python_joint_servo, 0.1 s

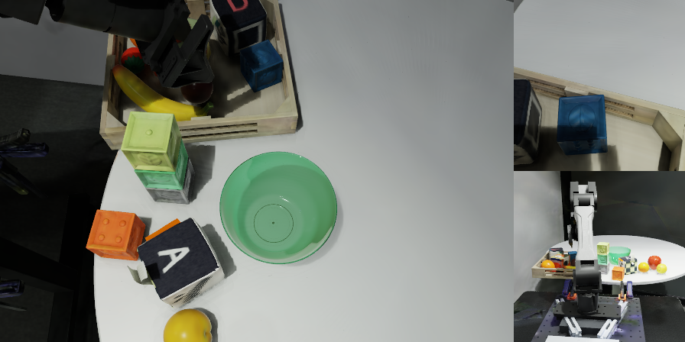R joints 12 133 100 -7 -8 -4, 582 142 128, 72 29 -63, 34 -94 -4, 74. Camera 645 -240 543, 2 43 -90, 100 -7 -1
arm.servo_j([0.204, 2.327, 1.750, -0.114, -0.140, -0.062])
arm.gripper.move(0.074)

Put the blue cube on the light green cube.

arm.servo_j([0.211, 2.362, 1.776, -0.066, -0.170, -0.080])
